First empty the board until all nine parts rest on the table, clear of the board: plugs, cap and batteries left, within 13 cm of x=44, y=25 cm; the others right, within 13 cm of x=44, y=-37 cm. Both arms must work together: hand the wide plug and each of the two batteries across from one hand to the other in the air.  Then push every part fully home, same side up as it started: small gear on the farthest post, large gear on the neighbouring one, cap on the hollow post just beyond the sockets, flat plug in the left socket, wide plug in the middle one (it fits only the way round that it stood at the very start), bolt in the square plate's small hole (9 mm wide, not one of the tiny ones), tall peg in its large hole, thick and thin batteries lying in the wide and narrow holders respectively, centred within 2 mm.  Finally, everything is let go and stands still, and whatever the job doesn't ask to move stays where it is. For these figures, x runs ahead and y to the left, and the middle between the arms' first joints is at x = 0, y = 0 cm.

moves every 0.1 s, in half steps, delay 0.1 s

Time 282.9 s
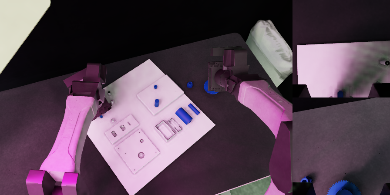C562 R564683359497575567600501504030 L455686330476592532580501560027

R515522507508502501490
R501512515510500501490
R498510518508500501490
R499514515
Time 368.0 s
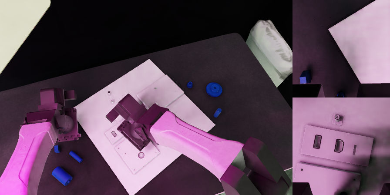C562 R494686305477595521566499576034 L434685309494594533599502514010

R551350523504520506500 L593434544500522500491
R603372532504534506500 L617458541496526499491
R658422532501548503500 L613486529490524499491
R676458534500554500500 L598500516485520499491
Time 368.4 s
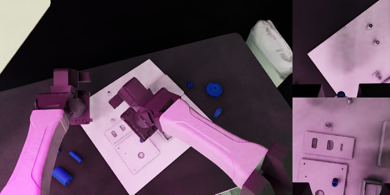C562 R504671311478594525575500566034 L451674320499592539600501500010

R671482532502554501500 L578502513487516500491
R657486536505552504500 L569498515489516501491
R644480544511548506500 L552508507491512501491
R632472553516546508500 L541522503491510501491
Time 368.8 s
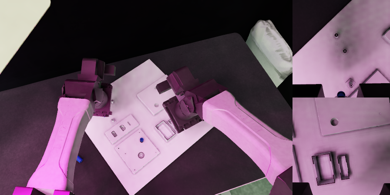C562 R530675314488597523590500544034 L462673325502593537600501491010

R614468555521540507500 L524536491491506501491
R603470551519536506500 L509542491491502501491
R589470544520530504500 L501534492
R579470541518526504500 L501528498
